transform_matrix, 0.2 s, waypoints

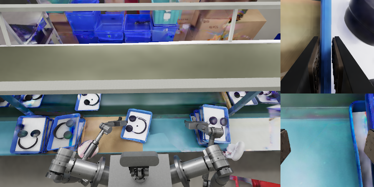R 372 -433 180, 55 4 -83, 1 -100 -4, 78. L 441 130 26, 40 -56 -73, -20 -83 52, 10. Camera -103 -1 1375, 54 -1 -84, -2 -100 0
right matrix: 0.835 0.009 0.551 0.372 -0.016 -0.999 0.042 -0.433 0.551 -0.044 -0.834 0.180; gripper: 0.078
left matrix: 0.895 -0.205 0.397 0.441 0.058 -0.828 -0.557 0.130 0.443 0.521 -0.729 0.026; gripper: 0.010

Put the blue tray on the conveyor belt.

right matrix: 0.835 0.009 0.551 0.372 -0.017 -0.999 0.042 -0.433 0.551 -0.044 -0.834 0.180
left matrix: 0.898 -0.196 0.393 0.442 0.066 -0.825 -0.562 0.130 0.434 0.530 -0.728 0.038; gripper: 0.000
